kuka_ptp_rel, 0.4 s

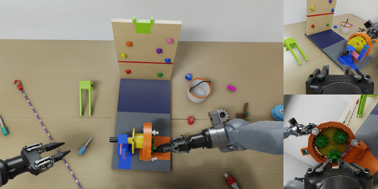R joints -159 -53 62 75 120 6 -73, 349 -48 76, -19 98 -12, 52 0 -85, 16. L joints 15 18 53 -123 -74 -2 28, 333 247 169, 48 -68 -56, -72 -67 20, 36. Camera 152 1 913, 45 0 -90, 0 -100 0

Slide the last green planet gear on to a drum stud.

R: PTP_REL {A1 0.00, A2 -0.62, A3 0.12, A4 0.40, A5 0.44, A6 0.15, A7 0.82}
R: GRIP(0.0)
L: GRIP(36.0)
